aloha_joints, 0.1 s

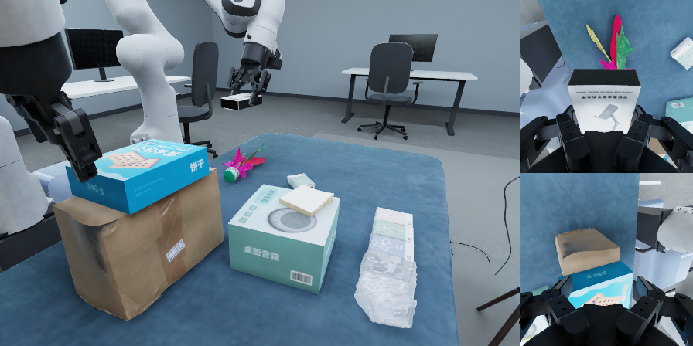R joints 27 -10 -42 -132 6 102 39, 387 -315 245, -32 29 -90, -92 12 36, 85. L joints 7 -26 10 -157 -22 116 -96, 318 257 213, -10 -44 -89, 98 -21 0, 65. Camera 751 -520 373, -40 82 -41, 90 44 1
[0.124, -0.460, 0.169, -2.742, -0.377, 2.026, -1.670, 0.76, 0.474, -0.169, -0.733, -2.296, 0.105, 1.781, 0.689, 1.00]

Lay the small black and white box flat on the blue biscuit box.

[0.081, -0.526, 0.093, -2.785, -0.433, 2.061, -1.772, 0.29, 0.474, -0.169, -0.733, -2.296, 0.105, 1.781, 0.689, 1.00]
